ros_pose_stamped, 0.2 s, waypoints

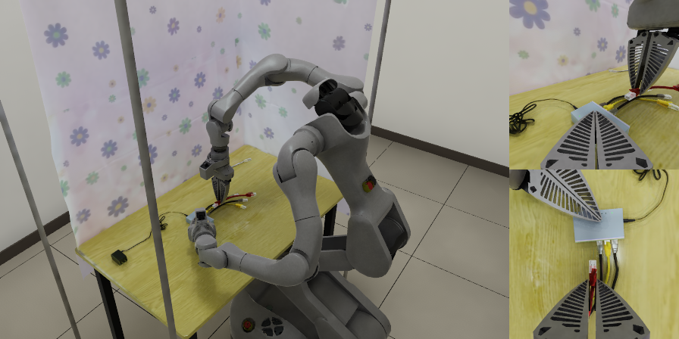R 402 73 61, 0 3 -100, 100 -10 -1, 9. L 417 197 38, 69 -63 -35, -67 -74 0, 0. Camera -584 1223 1241, 48 -67 -56, -82 -58 0
right_pose: {position: {x: 0.4016, y: 0.0733, z: 0.0611}, orientation: {x: -0.740, y: -0.672, z: -0.009, w: 0.014}}
right_gripper: {position: 0.0088}
left_pose: {position: {x: 0.4166, y: 0.1968, z: 0.0385}, orientation: {x: 0.767, y: -0.298, z: 0.530, w: 0.204}}
left_gripper: {position: 0.0000}

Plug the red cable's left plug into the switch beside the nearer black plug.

right_pose: {position: {x: 0.4017, y: 0.0835, z: 0.0372}, orientation: {x: -0.738, y: -0.674, z: -0.014, w: 0.016}}
right_gripper: {position: 0.0000}
left_pose: {position: {x: 0.4134, y: 0.1988, z: 0.0299}, orientation: {x: 0.773, y: -0.298, z: 0.522, w: 0.202}}
